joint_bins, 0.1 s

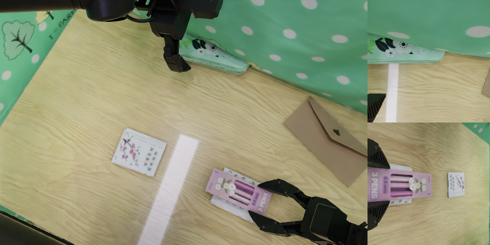R joints 24 -105 29 -118 -39 -21 29, 251 -228 53, 1 71 -71, 100 -2 -1, 56. L joints -88 32 -96 -88 39 49 -43, 527 40 87, 13 -32 -94, -99 -7 -11, 100. Camera 184 -72 765, 23 9 -97, 38 -93 0

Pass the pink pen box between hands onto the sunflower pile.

128 129 129 129 129 127 128 108 129 128 128 130 127 126 128 237
